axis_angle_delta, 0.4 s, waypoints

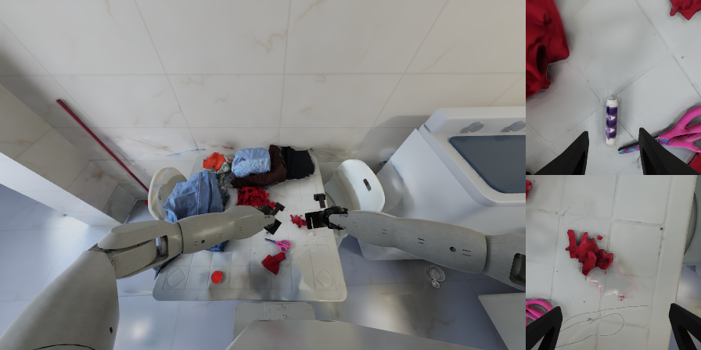R 482 -177 153, 37 6 -93, 14 -99 -1, 89. L 484 32 62, 16 -13 -98, -62 -79 0, 43. Base. Camera 161 61 930, 59 1 -81, 0 -100 -1

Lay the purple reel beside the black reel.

right position: 0.0 0.1 -0.1; rotation: 0.42 -0.76 0.49 0.5; gripper: 9.0
left position: -0.4 0.2 -1.6; rotation: 0.69 0.72 0.10 0.4; gripper: 4.4
base: 0.0 0.0 0.0
